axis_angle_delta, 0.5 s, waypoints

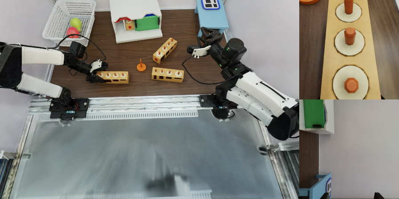R 251 -281 232, 91 42 0, 1 0 100, 50. L 158 222 31, -4 -70 -71, -100 4 1, 52. Camera -291 -23 746, 39 -1 -92, -3 -100 0

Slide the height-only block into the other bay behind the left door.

right position: 0.0 0.0 -0.1; rotation: -0.77 0.50 0.41 0.6; gripper: 5.0
left position: 0.1 0.0 4.5; rotation: 0.40 0.07 -0.91 0.6; gripper: 1.1
